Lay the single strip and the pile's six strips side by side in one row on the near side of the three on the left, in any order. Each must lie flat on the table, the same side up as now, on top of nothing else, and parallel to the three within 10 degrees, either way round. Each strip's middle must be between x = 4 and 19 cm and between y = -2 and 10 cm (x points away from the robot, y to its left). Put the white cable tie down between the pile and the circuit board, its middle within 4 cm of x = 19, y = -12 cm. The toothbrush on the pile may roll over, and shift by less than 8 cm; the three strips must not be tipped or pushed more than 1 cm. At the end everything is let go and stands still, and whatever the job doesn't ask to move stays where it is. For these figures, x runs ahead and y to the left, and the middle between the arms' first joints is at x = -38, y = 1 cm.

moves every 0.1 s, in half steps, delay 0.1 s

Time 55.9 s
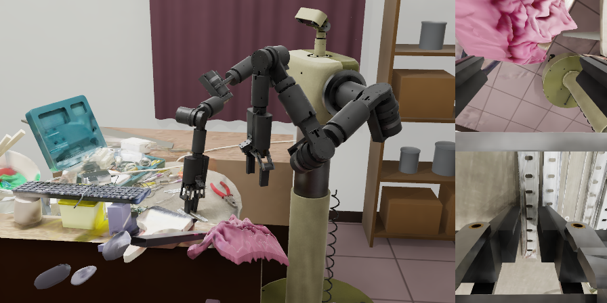C521 R465714665487599490422483440017e495623741 L520646574499600500464499593079e559613555

R500500500500500500507
hold
hold
hold
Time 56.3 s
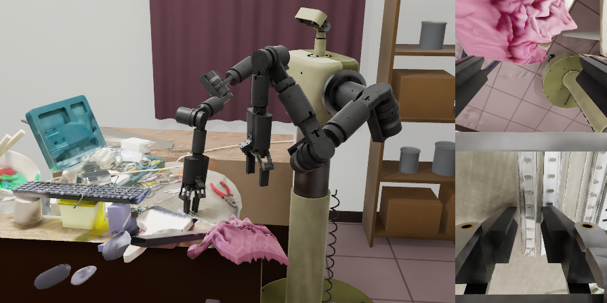C521 R465714665487599490422483440023e495623741 L520646574499600500464499593079e559613555

R500492500
R500484500
R500474500
R500464500
R500478500
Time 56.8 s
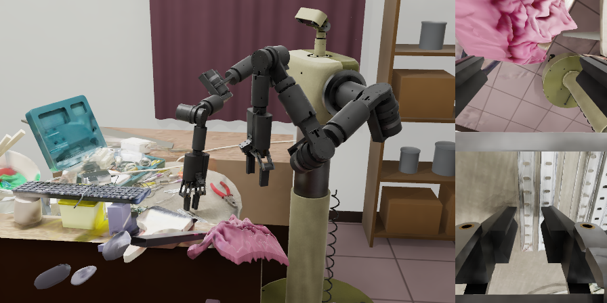C521 R465710665486599490422483439023e494622742 L520646574499600500464499593079e559613555

R500494500
hold
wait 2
R499500502498502499500e497502503
R497500508499508497500e493504508
